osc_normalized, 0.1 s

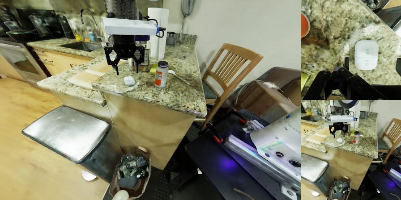R 471 477 53, -1 2 -100, 10 99 2, 76. Camera 94 574 240, 65 -38 -66, -46 -89 6

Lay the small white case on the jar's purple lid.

[-0.001, -0.002, -0.035, 0.000, 0.000, 0.000, -1.00]
